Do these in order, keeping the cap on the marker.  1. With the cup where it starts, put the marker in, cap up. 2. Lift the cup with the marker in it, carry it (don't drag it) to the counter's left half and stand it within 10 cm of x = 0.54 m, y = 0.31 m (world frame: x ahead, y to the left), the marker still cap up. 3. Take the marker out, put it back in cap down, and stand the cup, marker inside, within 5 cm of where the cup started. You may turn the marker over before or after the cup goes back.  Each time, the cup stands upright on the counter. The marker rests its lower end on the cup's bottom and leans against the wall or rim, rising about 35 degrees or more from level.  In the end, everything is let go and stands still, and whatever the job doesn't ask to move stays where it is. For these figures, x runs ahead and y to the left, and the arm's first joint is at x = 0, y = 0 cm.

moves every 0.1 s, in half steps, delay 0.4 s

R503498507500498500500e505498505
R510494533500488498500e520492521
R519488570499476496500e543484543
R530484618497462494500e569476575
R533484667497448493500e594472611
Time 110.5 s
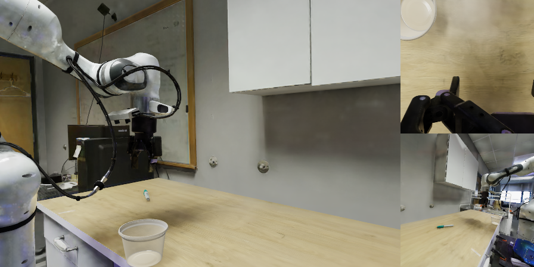C503 R455540455495600494429501571088e376450375

R531494710495436493500e612476642
R519508743495426495500e623486670
R501526766496422499500e625504688
R502526699496444501500e595510649
R487538704498442502500e589526652
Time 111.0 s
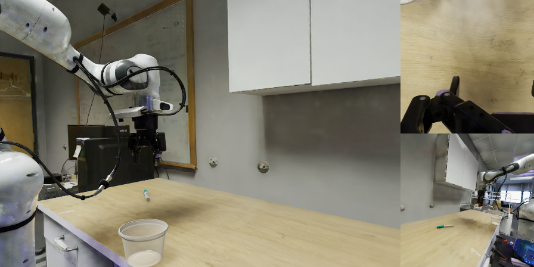C503 R456537470500600494417503556088e382448382

R470546711503438504500e579540652
R443552730507432503500e572554659
R425560730507434505500e564566659
R422564704505442505500e552570647
R437556664505452505500e541566623
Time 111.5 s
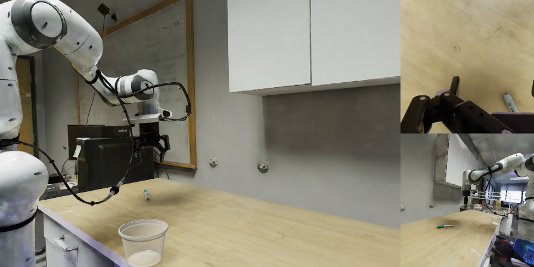C503 R452542506503600494403504522088e398447405

R465536618505468505500e531552588
R491514573505480503500e520534551
R508496543504490499500
R513488526504494499500
R511486516504496497500
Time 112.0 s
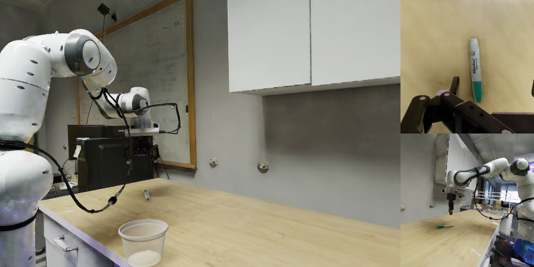C503 R435555543500600498402500482088e407456431

R508488513
R508492511
R506494509
R505496505
R503500504
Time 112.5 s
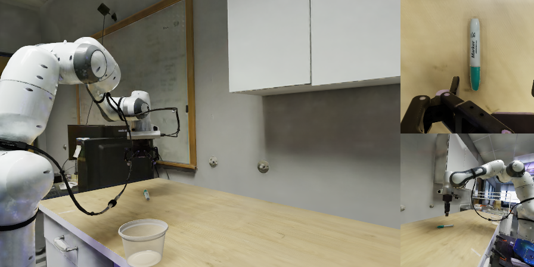C503 R434556549499600499403499477088e409460436

hold
hold
hold
hold
hold
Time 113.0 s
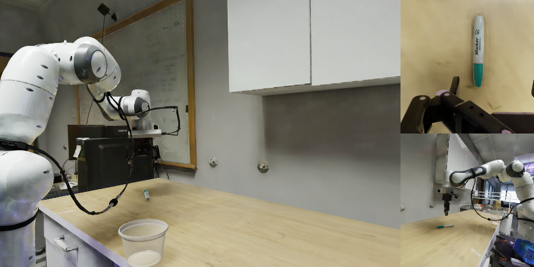C503 R435555550500600500403500476088e409460436

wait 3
R506526497498498500480
R511552496498498500480
R515580495500498500460
R516598497500498500468
R513598494502498500477
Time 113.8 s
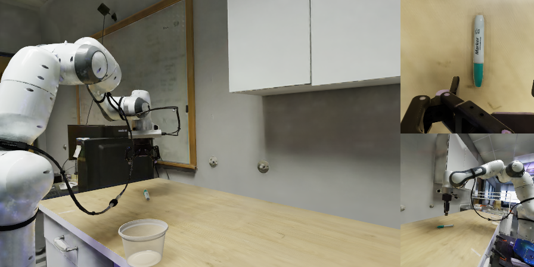C503 R435555551500600500403500476087e410461437

R509592492502498500486
R507586493
R505566493
R503548493
R503530493
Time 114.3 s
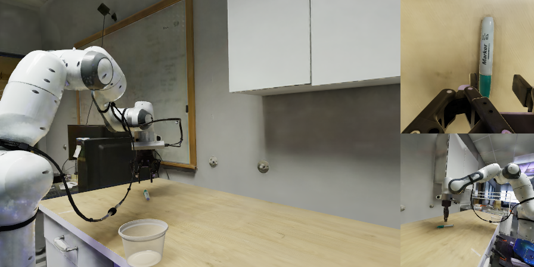C503 R437568550500600499403499475049e412464440

R503518493
R503510493
R505506493
R505504493502500498460
R504504491502500498460
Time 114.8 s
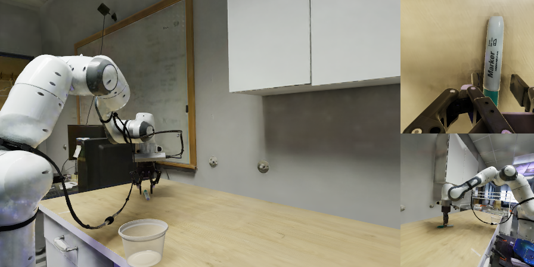C503 R438580550499600499403499474044e415467443

R502504491502500498460
R501502492502500498468
R497498494500500498478
R497496494500500498481
R497496494500500500481
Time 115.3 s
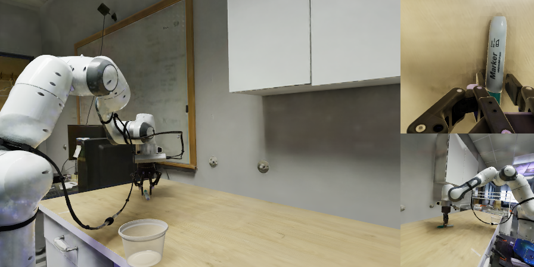C503 R438581551499600499403499474032e415467444

R497496494500500500481
R499496496
hold
hold
hold
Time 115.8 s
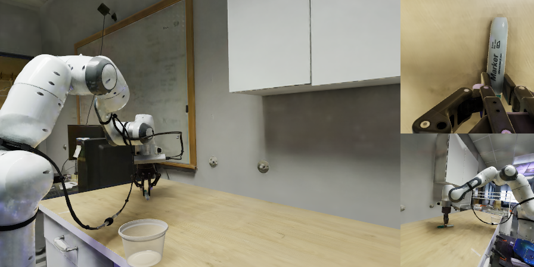C503 R438581550500600500403500474020e414467443

R500474498
R501450494
R503424483
R503408471
R500418467
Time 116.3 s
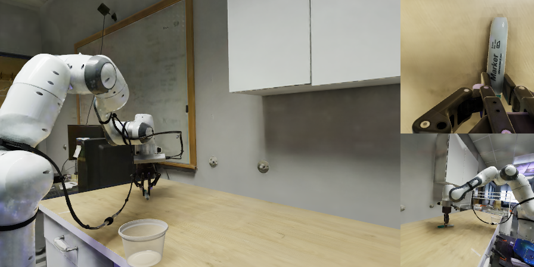C503 R438581549500600500403500474020e414466442

R496434466497500505490
R493464473495500507490
R492486479495500507490
R492500487495500507490
R492504491495500507490
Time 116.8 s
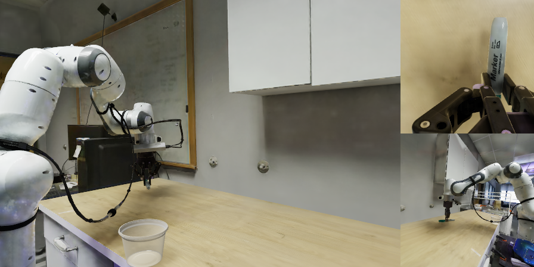C503 R440568548503600502403503474020e411462438

R493504493495500507490
R493502495497500507490
R493500497
R494500501
R496498503
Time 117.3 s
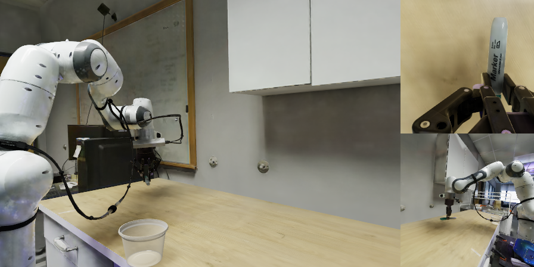C503 R440565546503600501403503474020e410459435

R496498503
R499498504
R501498504
R503498504
R503500504
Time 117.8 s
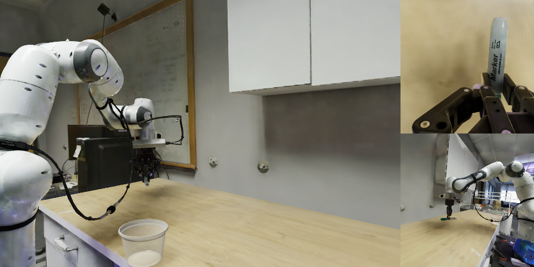C503 R439565545500600500403500474020e411459435

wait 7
R511498494e502500498
R543486468497500496490e499490482
R590468426497500494490e496474456
R641444372494500491490e490458425
R676420311494502491490e477442386
R627432338497502493490e473448399
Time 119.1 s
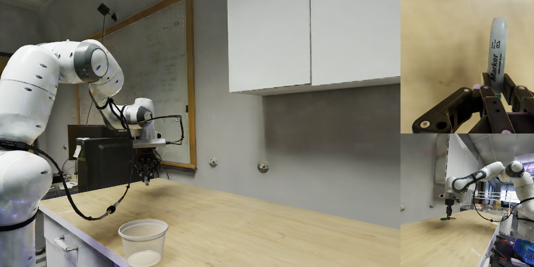C503 R439565545500600500403500474020e411459434

R621426296e458442374
R610424252500504500490e442442350
R574444295e446454376
R572442251505504505490e430458352
R547446219512502508490e410466332
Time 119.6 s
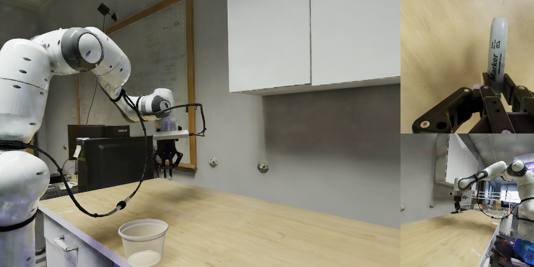C503 R468556524504600496403503475020e411455424

R518464281512502508490e423476362
R492472259521502512490e405486341
R456488254527498515490e387502328
R427506241538494519490e366522313
R426510312533494514490e387524352
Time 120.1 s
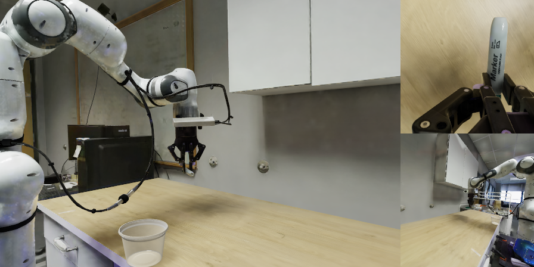C503 R489544481501600495403500477020e404448403

R402520343541492513490e375540354
R380532382547488510490e370556361
R368544401555484510490e365572364
R364548426558482507490e364584373
R372542459557482502490e374588389
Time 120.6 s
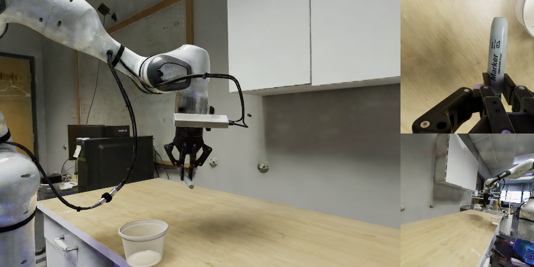C503 R487541435490599509403492476020e389448378

R393532492549484499490e394582410
R419522511536488495490e421566435
R447514520524492496490e449546457
R465510521516496497490
R479510516510498498490
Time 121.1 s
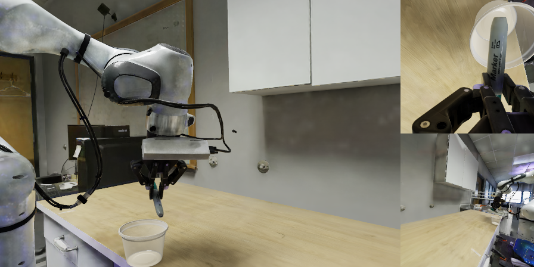C503 R469548416481592535406494465020e371456360

R484512513508500501490
R486512511506500501490
R486512511506500501490
R490510510
R493506507
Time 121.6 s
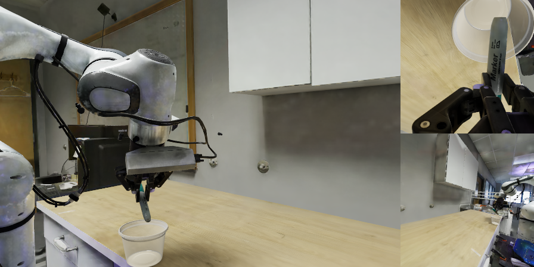C503 R462548417481588544408499461020e363463354

R499502506
R505500503
R505500503
R504502501
hold
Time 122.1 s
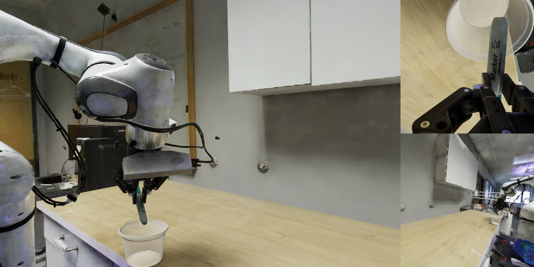C503 R460550417479587546408499460020e362463353

hold
hold
hold
R503512495507500503490
R506524491516500507490
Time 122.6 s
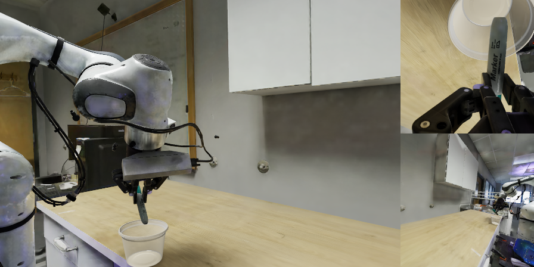C503 R460550418481586547408500461020e362464352

R508542488524500510490
R510558488527498513490
R508566490523498512490
R509572492514498510490
R507564497505496505490
R504554497
